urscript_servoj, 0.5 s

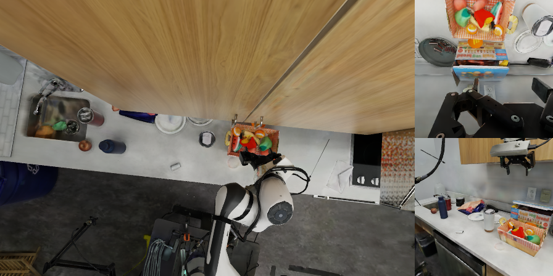R joints 2 -1 -12 -114 19 141 -32, 666 -79 430, 51 12 -85, -18 98 3, 88. Camera 584 93 1357, 8 3 -100, 25 -97 -1
servoj([0.0408, -0.0245, -0.2067, -1.9828, 0.3293, 2.4618, -0.5558])
rq_move(0)

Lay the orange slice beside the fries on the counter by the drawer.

servoj([0.0116, 0.3418, -0.2165, -1.8286, 0.3088, 2.5014, -0.5081])
rq_move(37)
